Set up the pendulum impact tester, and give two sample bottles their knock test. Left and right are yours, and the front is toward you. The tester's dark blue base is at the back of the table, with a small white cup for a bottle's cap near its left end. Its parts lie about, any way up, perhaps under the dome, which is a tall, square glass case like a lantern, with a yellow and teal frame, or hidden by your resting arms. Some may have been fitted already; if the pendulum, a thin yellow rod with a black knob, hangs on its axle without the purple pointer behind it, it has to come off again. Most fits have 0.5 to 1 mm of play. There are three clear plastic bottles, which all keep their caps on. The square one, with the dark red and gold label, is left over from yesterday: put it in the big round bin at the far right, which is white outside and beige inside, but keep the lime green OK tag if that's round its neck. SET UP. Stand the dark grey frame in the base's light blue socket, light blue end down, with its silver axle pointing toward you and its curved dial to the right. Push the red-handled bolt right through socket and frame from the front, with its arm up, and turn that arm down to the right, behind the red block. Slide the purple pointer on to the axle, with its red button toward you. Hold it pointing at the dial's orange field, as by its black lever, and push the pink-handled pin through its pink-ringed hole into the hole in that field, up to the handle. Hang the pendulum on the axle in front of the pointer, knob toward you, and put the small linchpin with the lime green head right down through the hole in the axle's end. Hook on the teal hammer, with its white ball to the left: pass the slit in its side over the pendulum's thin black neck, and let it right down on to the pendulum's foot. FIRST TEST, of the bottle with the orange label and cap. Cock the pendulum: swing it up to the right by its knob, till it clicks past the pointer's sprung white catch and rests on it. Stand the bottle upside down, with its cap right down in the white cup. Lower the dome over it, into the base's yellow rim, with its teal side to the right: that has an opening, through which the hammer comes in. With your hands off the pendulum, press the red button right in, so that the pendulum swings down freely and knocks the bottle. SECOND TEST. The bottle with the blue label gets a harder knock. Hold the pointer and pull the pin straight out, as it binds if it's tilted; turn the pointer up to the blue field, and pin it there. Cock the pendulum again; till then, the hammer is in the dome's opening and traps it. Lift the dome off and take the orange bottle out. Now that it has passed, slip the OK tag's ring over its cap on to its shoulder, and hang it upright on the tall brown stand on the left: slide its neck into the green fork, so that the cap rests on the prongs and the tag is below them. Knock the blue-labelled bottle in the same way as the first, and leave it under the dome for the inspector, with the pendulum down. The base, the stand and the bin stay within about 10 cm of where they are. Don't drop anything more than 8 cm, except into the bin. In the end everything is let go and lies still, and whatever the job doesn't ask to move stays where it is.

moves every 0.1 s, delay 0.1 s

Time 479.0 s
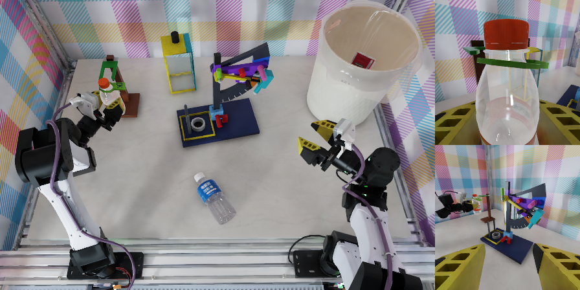C559 R551674363425494566566500575054 L420695412549490586587497450050

R503506502
R502503502
hold
hold
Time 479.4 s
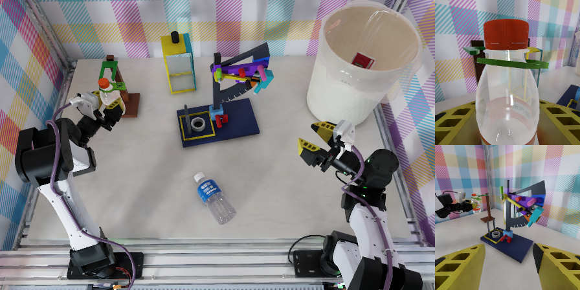C559 R552676363426494567567502575054 L420695412549490586587497450050

hold
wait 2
L500500504
L500500507
L501500510
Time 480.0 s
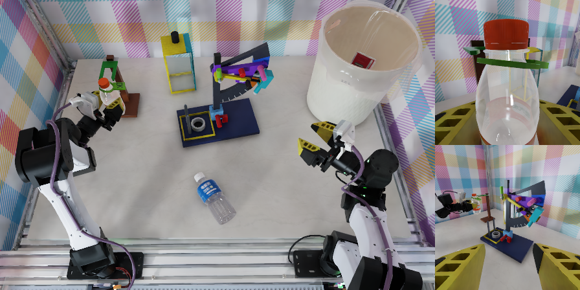C559 R552675363426494567567502575054 L419695413549490586587497450050

L502501510
L503502511
L503504512498501499500
L503504513
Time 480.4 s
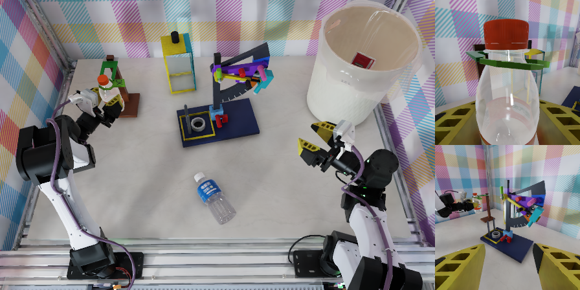C559 R552675363426494567567502575054 L419694415550488586586499450050

L502505513497500498500
L502505510497499498500
L502505511496499497500
L503505512496499497500
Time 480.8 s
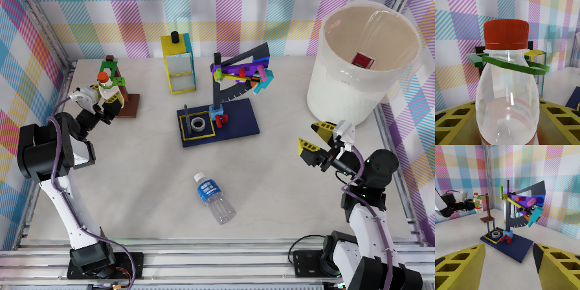C559 R552675363426494567567502575054 L418694418551487585586501449050

L503505511496499497500
L503506509496499497500
L503505507496499497500
L503505507496499497500
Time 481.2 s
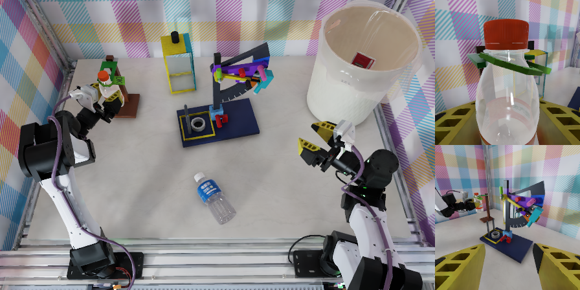C559 R552675363426494567567502574054 L418694419551487585586501449050

L503505506496499497500
L503505506496499497500
L503504505496499497500
L502504503497499498500
